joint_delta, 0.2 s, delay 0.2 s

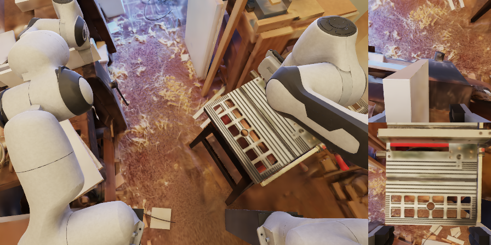R joints 7 -22 5 -146 2 123 113, 400 -215 265, -1 -1 -100, -84 -55 1, 77. L joints 20 58 -5 -66 15 126 118, 736 551 48, 1 15 -99, -90 -44 -8, 44. Camera 72 62 852, 37 2 -93, 4 -100 0

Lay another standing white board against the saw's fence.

R500500500500500500500501 L503530496544494481510502
